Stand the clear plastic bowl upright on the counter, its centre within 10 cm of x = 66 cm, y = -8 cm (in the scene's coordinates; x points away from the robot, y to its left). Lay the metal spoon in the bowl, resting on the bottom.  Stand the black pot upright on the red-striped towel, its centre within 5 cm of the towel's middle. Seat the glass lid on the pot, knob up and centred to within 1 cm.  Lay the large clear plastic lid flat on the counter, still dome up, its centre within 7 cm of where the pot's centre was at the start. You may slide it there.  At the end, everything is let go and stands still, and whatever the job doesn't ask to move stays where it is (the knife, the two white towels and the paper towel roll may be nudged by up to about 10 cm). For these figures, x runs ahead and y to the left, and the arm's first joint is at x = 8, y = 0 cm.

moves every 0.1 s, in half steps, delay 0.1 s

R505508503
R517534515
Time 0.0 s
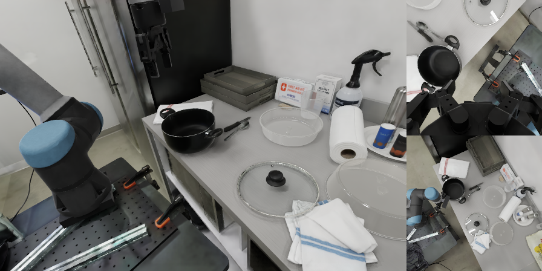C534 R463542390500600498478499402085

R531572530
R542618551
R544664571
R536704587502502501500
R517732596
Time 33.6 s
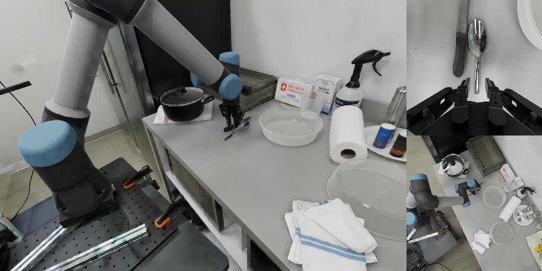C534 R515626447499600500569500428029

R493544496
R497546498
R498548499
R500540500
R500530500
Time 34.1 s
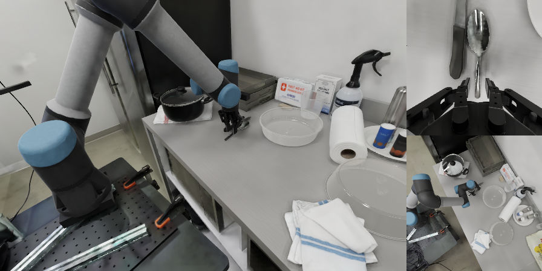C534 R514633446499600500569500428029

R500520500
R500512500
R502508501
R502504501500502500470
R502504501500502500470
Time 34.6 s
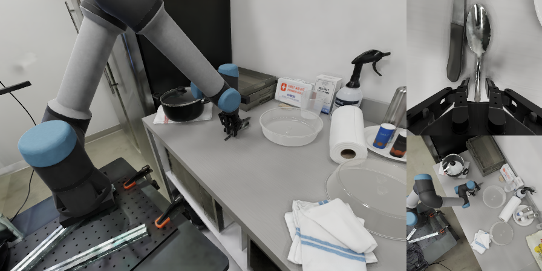C534 R514636446499600500569500428029

R502502501500502500470
hold
R502500501501500498485
R502498501501500498491
R502486501501500498491
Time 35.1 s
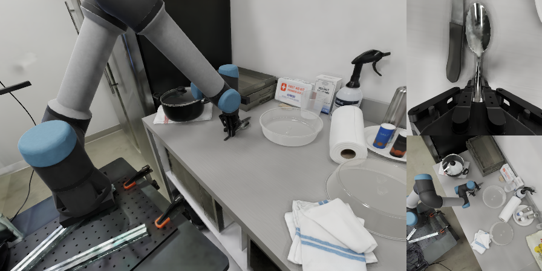C534 R514637446499600500568500427009

R502476501500500500491
R500464500
R500454500
R502446501
R503442502
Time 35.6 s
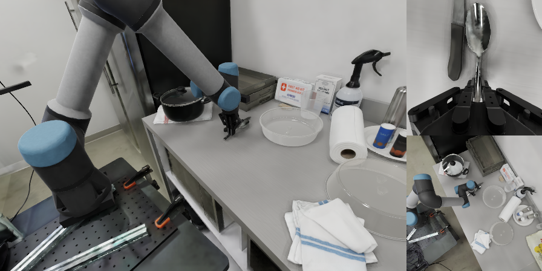C534 R513634446499600500568501427009

R503442502
R503440502
R503440502
R503440502
R503440502
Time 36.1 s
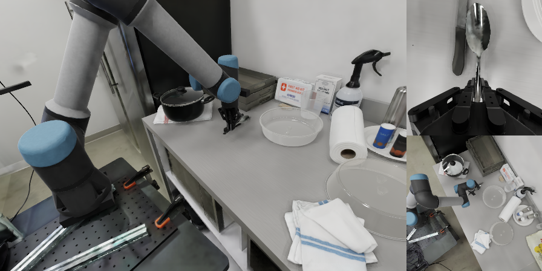C534 R513627446499600500568501427009

R503440502
R503438502
R503440502
R503452502
R503464502
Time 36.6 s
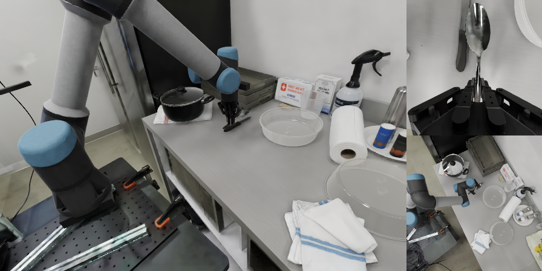C534 R513620446499600500568501427009

R503474502
R503482502
R503486502
R502492501
R502496501
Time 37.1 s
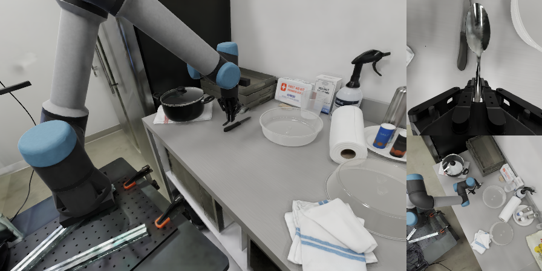C534 R514616446499600500568501427009

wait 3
R500504500
R500504500
R500504500
R500504500
R500504500
R498504499
R514504499
R559502498500504500491
R620502495500510500491
R683502484500516500491
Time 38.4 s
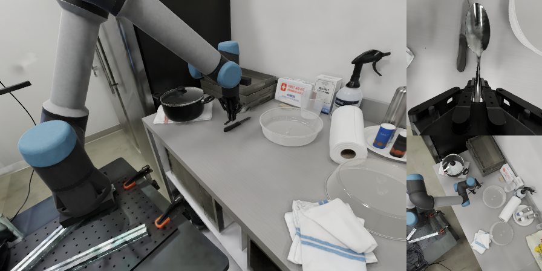C534 R516616446500600500568500427009

R733504470500522500491
R760506456500524500491
R705506458500520500491
R696508450500520500491
R670510446499518502491
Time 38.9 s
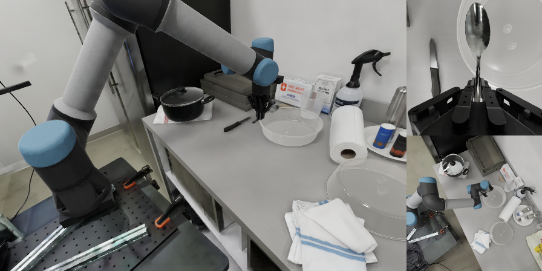C534 R548616443500600500561500420009

R638508453499514502491
R597508463499510502491
R559504475499506502491
R530504485
R514502492
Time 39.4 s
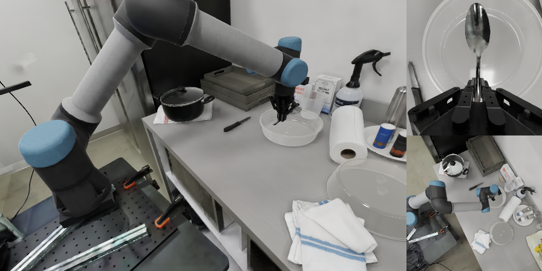C534 R567617437500600500555500417009

R506502494
R502502497
R500502496
hold
hold
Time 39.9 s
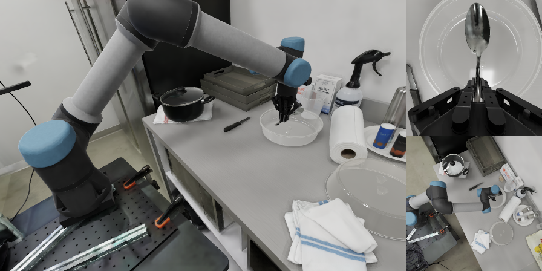C534 R568618436499600500555500416009

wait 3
R500512500
R500524500
R500536500
R501544498
R501548498
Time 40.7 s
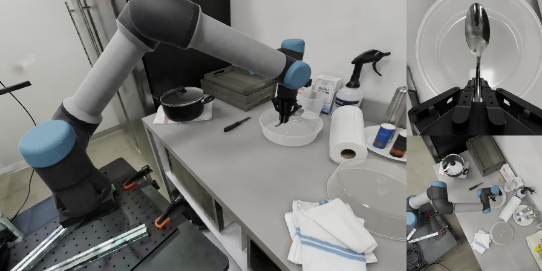C534 R568620436499600500555500416009

R501546498
R501548498
R501548498
R501550498
R501552498
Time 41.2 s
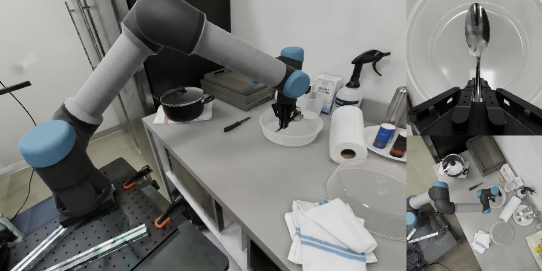C534 R569626436499600500555500416009

R501552498
R499548497
R499538497
R498530499
R498522499
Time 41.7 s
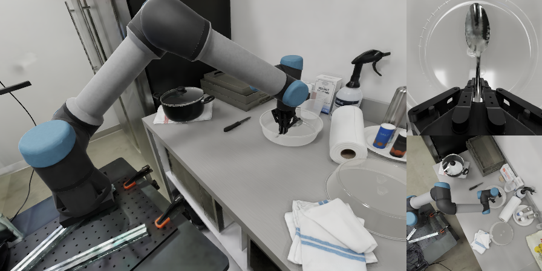C534 R569633435499600500555500416009

R498516499
R500512500500500500517
R500508500500500500517
R500504500500500500517
R500502500500500500517
